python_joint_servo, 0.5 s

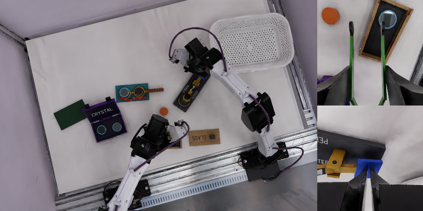R joints 23 131 113 -62 -6 -32, 420 -133 53, 11 14 -98, 82 -58 1, 0. L joints -40 82 64 -55 13 42, 203 113 126, 7 -39 -92, -99 -11 -3, 52. Camera 219 108 1322, 8 -2 -100, -26 -97 0
right.servo_j([0.395, 2.292, 1.967, -1.087, -0.097, -0.554])
right.gripper.move(0.000)
left.servo_j([-0.704, 1.428, 1.113, -0.958, 0.234, 0.730])
left.gripper.move(0.052)

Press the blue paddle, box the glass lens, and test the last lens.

left.servo_j([-0.601, 1.528, 1.260, -1.001, 0.092, 0.369])
left.gripper.move(0.051)
